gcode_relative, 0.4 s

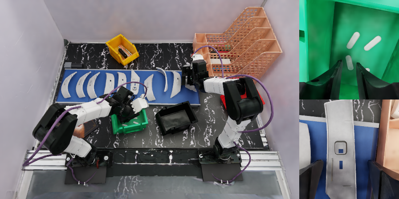R 426 -211 48, 76 6 -65, 8 -100 0, 72. L 200 133 25, 20 -36 -91, -92 -38 -6, 21. Camera -203 36 946, 49 -2 -87, -2 -100 1

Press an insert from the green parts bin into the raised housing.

T1 G91 G1 X0.4 Y-0.9 Z0.3 A0.0 B0.0 C0.0 S68.6
T2 G91 G1 X-0.2 Y-0.5 Z0.0 A-0.1 B0.0 C0.2 S21.2
